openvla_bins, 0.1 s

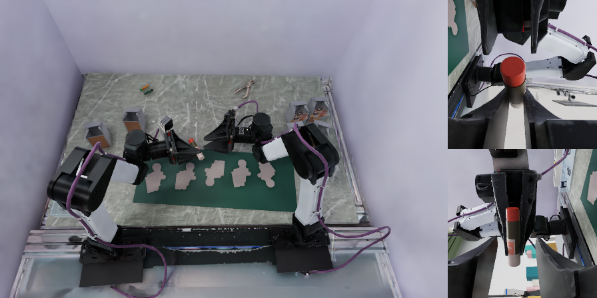R -54 -26 909, -100 -5 -2, -5 61 79, 43. L -89 10 874, 96 -19 20, 5 -58 -81, 17. Camera 952, 6 -48 -87

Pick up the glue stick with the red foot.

128 128 128 128 128 128 126 128 128 128 128 128 128 0
